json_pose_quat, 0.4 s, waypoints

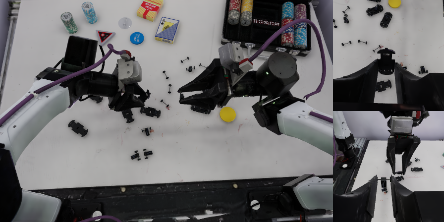R 244 -32 234, -2 100 7, 100 2 -1, 28. L 289 77 135, 2 -89 -46, -100 -5 5, 28. Camera -24 28 803, 37 -2 -93, -7 -100 0
{"right": {"position": [0.244, -0.032, 0.234], "rotation": [0.523, -0.479, -0.487, -0.509], "gripper": 0.028}, "left": {"position": [0.289, 0.077, 0.135], "rotation": [0.375, 0.627, -0.579, 0.361], "gripper": 0.028}}

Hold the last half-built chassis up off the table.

{"right": {"position": [0.245, -0.031, 0.233], "rotation": [0.525, -0.479, -0.487, -0.508], "gripper": 0.000}, "left": {"position": [0.259, 0.030, 0.195], "rotation": [0.491, 0.518, -0.498, 0.493], "gripper": 0.000}}
